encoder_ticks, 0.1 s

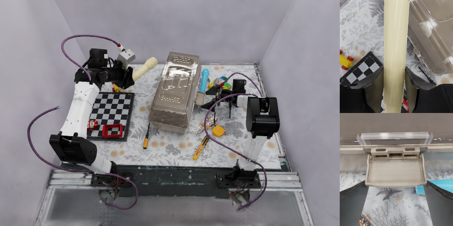R joints -2 113 62 7 -74 -42, 416 -165 86, 24 95 -20, 97 -25 -1, 89. L joints -5 87 95 -51 29 27, 380 202 291, 60 -54 -60, -69 -72 -4, 32. Camera -190 -3 947, 52 3 -86, 1 -100 -2
2020,3336,2753,2127,1207,1574,89,1987,3041,3132,1462,2377,2359,32

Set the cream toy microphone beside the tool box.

2020,3336,2753,2127,1207,1574,77,1967,2949,3054,1408,2394,2371,0
